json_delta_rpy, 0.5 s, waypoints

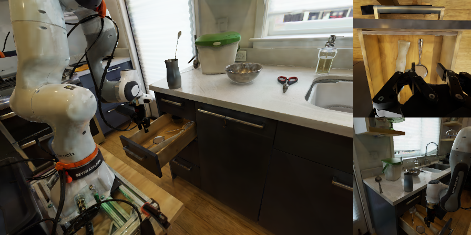R 362 174 -166, -2 0 -100, 0 100 0, 52. Camera -89 -562 369, 61 61 -50, 65 -75 -13

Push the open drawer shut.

{"arm": {"position": {"x": -140.8, "y": -29.6, "z": 32.0}, "rotation": {"roll": 0.0, "pitch": 4.2, "yaw": -0.3}, "grip": 0.58}}
